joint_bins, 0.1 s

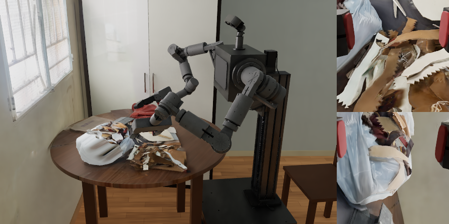R joints -20 53 -39 -114 -59 56 62, 523 -114 166, 72 68 -13, 37 -23 90, 106. L joints -123 -71 120 -96 -72 73 44, 521 70 135, 15 -82 -56, -99 -15 -5, 106. Camera 561 1777 880, -10 -93 -34, -99 10 0

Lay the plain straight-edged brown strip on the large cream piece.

110 143 135 129 134 146 148 255 128 128 128 128 128 128 128 255
